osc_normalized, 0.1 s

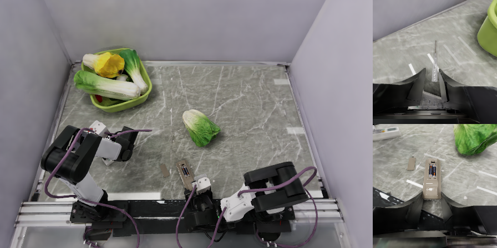R 91 -33 18, 87 37 -32, 39 -92 0, 49. L 267 350 25, 47 80 -37, 86 -52 -2, 38. Camera -191 19 969, 51 -3 -86, -1 -100 3

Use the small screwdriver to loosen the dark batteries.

[0.000, 0.000, 0.000, 0.000, 0.000, 0.000, 0.11, -0.002, 0.001, -0.003, 0.002, -0.004, -0.002, 0.11]
